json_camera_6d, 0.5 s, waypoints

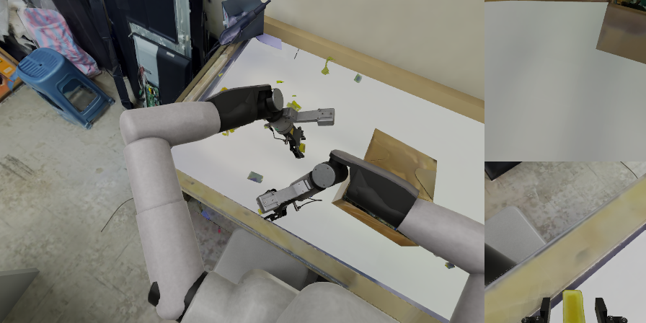R 74 154 725, -54 49 68, -37 -87 33, 44. L 214 -55 806, 56 40 73, -20 92 -34, 64. Camera 747, 1 -35 -94
{"right": {"position": [0.074, 0.154, 0.725], "rotation": [-0.755, 0.074, -0.652, -0.367, -0.871, 0.326], "gripper": 0.044}, "left": {"position": [0.214, -0.055, 0.806], "rotation": [0.804, -0.047, -0.593, -0.201, 0.917, -0.345], "gripper": 0.064}}

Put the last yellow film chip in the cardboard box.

{"right": {"position": [0.074, 0.156, 0.729], "rotation": [-0.752, 0.074, -0.655, -0.369, -0.870, 0.326], "gripper": 0.000}, "left": {"position": [0.213, -0.055, 0.809], "rotation": [0.807, -0.044, -0.589, -0.200, 0.918, -0.343], "gripper": 0.023}}
